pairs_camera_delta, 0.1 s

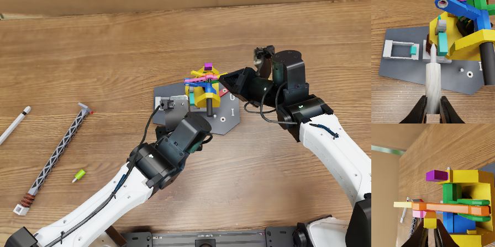R 95 -108 773, -71 -30 63, 57 27 77, 8. L -4 1 780, 12 -41 91, 99 -6 -15, 13. Camera 900, -4 -33 -94

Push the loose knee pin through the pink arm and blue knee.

R: position x=+0 y=+0 z=+0 grip=-8 | L: position x=+5 y=-21 z=-11 rotation rx=+1.7 ry=+1.8 rz=-0.6 grip=-13
